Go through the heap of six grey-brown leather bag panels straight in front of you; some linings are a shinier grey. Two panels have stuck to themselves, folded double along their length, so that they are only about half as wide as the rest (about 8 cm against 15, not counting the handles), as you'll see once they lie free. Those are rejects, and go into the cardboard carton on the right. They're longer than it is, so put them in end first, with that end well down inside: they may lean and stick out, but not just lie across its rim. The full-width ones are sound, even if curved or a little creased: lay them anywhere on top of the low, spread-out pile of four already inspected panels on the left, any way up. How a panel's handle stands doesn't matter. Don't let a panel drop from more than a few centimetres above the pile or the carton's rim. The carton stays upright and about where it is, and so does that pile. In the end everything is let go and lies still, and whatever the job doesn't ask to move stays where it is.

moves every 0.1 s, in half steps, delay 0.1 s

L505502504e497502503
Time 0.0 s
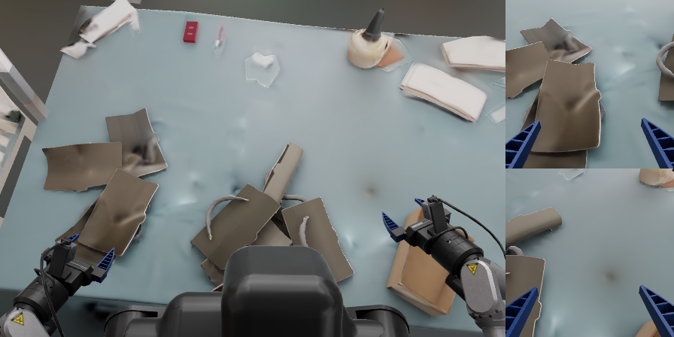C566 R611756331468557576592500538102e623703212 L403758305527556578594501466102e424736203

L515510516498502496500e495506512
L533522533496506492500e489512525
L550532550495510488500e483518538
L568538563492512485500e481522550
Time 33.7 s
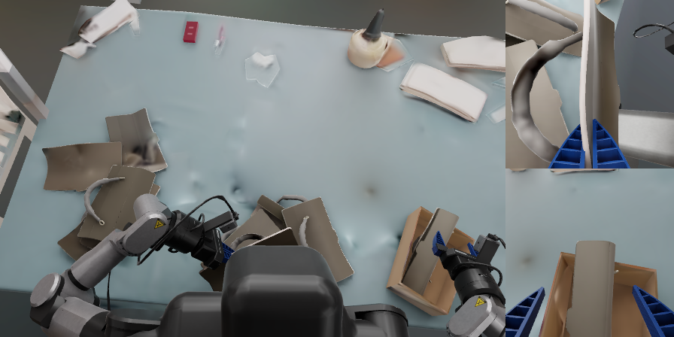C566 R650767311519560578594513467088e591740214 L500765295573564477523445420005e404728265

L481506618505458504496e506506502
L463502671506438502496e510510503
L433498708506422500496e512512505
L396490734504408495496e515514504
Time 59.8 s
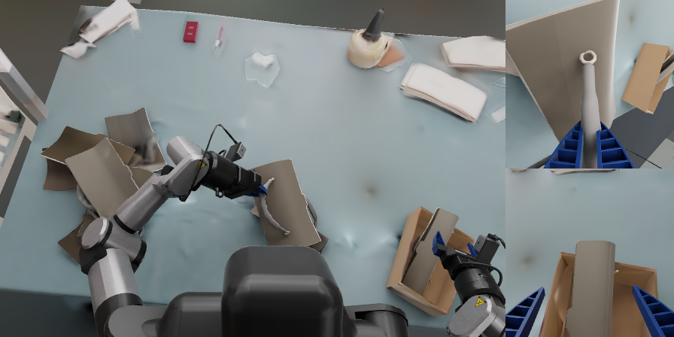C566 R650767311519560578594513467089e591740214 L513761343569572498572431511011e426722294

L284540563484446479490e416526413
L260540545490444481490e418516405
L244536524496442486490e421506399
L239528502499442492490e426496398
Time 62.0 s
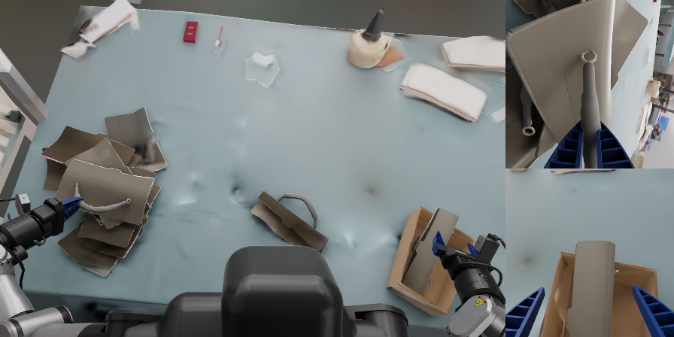C566 R650767311519560578594513467089e591740214 L381775340546558567526419552011e394721249

L503508497
L503508497
L503506497
L503506497
L503506497
L503506497
L503504497
L501504498
hold
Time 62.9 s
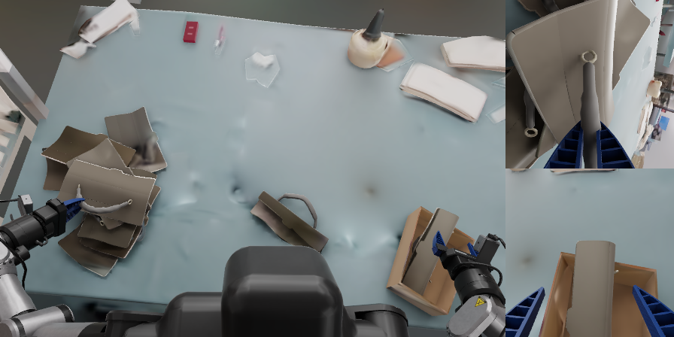C566 R650767311519560578594513467089e591740214 L382776340546558567526419553011e394721250

L500502497500500500524
L501500498500500500524
L500498500500500500519
L499494504
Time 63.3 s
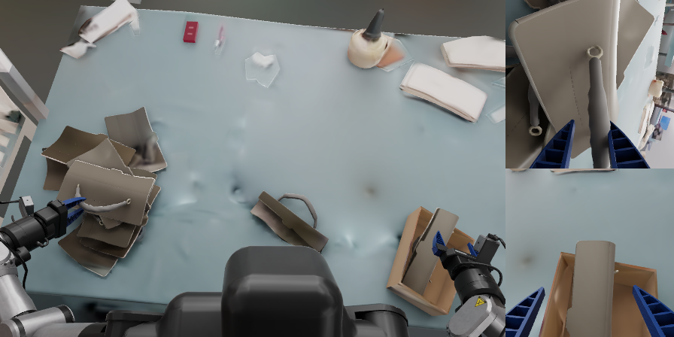C566 R650767311519560578594513467089e591740214 L382778339547559566526420553032e395721250

L497494503
L497496503
L497496503
hold
hold
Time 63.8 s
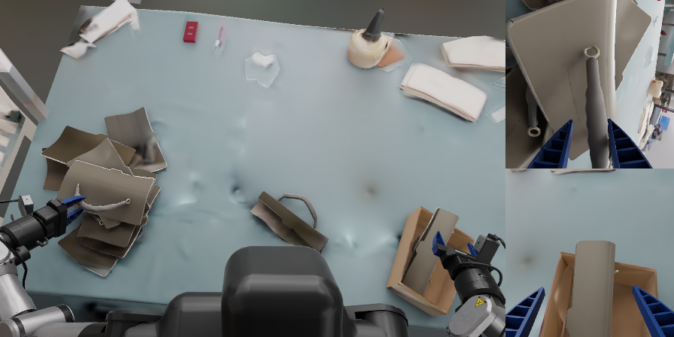C566 R650767311519560578594513467089e591740214 L382777340546559566526419553034e394721250

L495490493
L490482487
L487478481
L487480481
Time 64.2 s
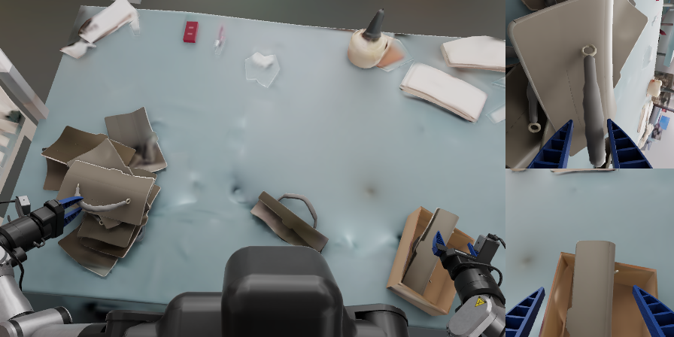C566 R650767311519560578594513467089e591740214 L381775338547559566526419553034e394720248

L487480481
L489484485e488478487
L491480489e486474486
L492482488
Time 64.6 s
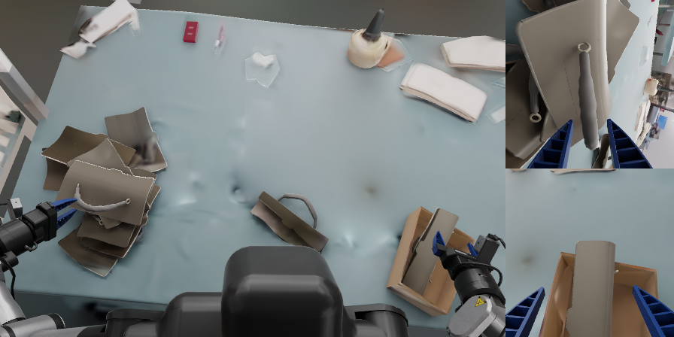C566 R650767311519560578594513467089e591740214 L379770335547558567526419552034e392717245

L493476489
L492474491
L494472492
L495480493
